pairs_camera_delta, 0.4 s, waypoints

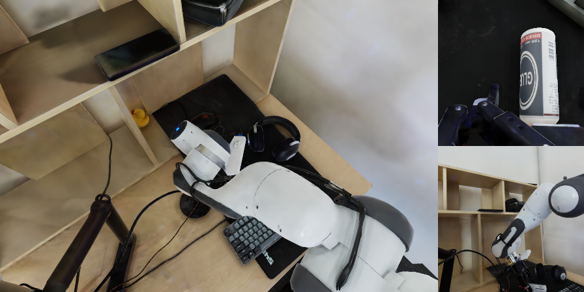R 81 127 897, 58 50 65, -25 86 -44, 88. Camera 885, 1 -46 -89

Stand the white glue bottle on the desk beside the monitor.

position x=+1 y=+2 z=-3 rotation rx=-0.1 ry=+0.1 rz=+0.1 grip=+1
